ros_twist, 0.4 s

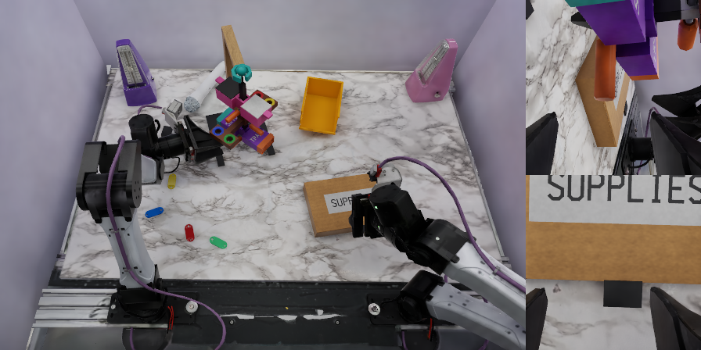R 191 -192 109, 72 18 -67, 21 -98 -4, 57. L 389 166 110, 42 -90 -11, -15 -19 97, 52. Camera -175 60 936, 50 -1 -87, 0 -100 1

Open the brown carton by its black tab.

right_twist: {linear: {x: 0.001, y: 0.001, z: 0.000}, angular: {x: 0.00, y: -0.01, z: 0.00}}
right_gripper: {position: 0.056}
left_twist: {linear: {x: 0.000, y: 0.000, z: 0.000}, angular: {x: 0.00, y: 0.00, z: 0.00}}
left_gripper: {position: 0.052}
